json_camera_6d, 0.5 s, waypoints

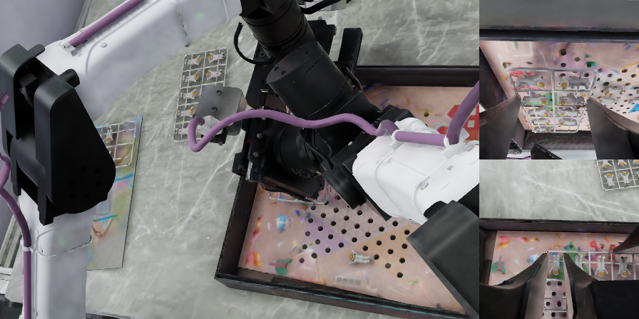R 34 19 747, -58 16 80, 19 -93 32, 19. L 91 -52 796, 39 43 81, 88 6 -46, 76. Camera 718, -39 -42 -82
{"right": {"position": [0.034, 0.019, 0.747], "rotation": [-0.793, -0.336, -0.508, 0.189, -0.929, 0.320], "gripper": 0.019}, "left": {"position": [0.091, -0.052, 0.796], "rotation": [0.252, -0.900, 0.356, 0.884, 0.064, -0.464], "gripper": 0.076}}

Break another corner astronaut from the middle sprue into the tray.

{"right": {"position": [0.037, 0.025, 0.762], "rotation": [-0.798, -0.378, -0.469, 0.232, -0.911, 0.340], "gripper": 0.019}, "left": {"position": [0.090, -0.052, 0.797], "rotation": [0.252, -0.900, 0.356, 0.884, 0.064, -0.464], "gripper": 0.036}}
